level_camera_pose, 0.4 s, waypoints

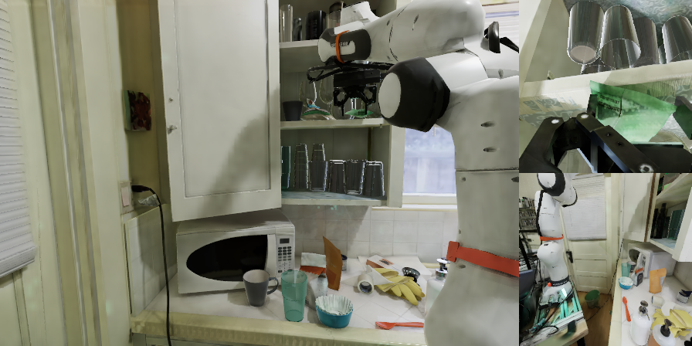R 354 -117 940, 22 83 52, -92 0 39, 75. Camera 569, 0 10 99, 100 2 0
R588471485522583552408500539075

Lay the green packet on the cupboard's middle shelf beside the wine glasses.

R589470490523581554408500539063
